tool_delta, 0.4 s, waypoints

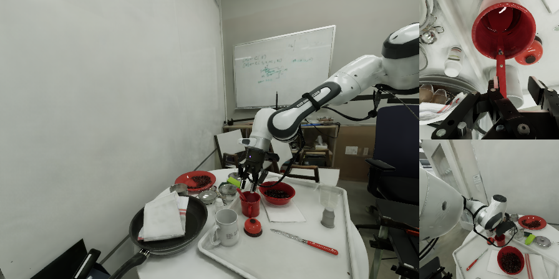R 128 380 619, -34 88 -32, 67 -2 -75, 41. Camera 527, -2 25 97, 100 7 0

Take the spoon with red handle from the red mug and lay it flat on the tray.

R496488525503499501492
